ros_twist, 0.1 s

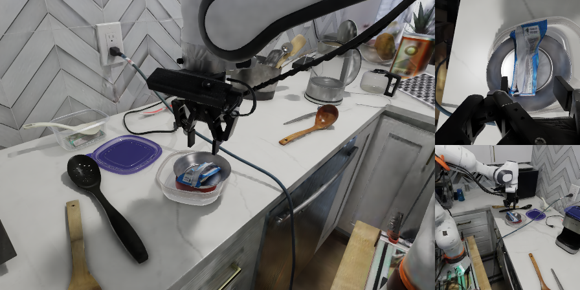R 470 98 141, 0 0 -100, 98 18 0, 54. Camera 159 509 468, 47 -70 -53, -81 -58 6

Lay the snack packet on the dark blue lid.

twist: {linear: {x: -0.001, y: -0.002, z: -0.090}, angular: {x: 0.00, y: 0.00, z: 0.00}}
gripper: {position: 0.054}
